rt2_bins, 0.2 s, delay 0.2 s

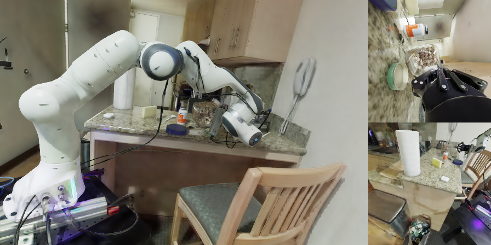R 720 -136 124, 48 88 6, 7 -11 99, 5. Camera -199 -658 336, 75 60 -28, 65 -75 15

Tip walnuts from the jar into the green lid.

0 128 128 129 128 128 128 254
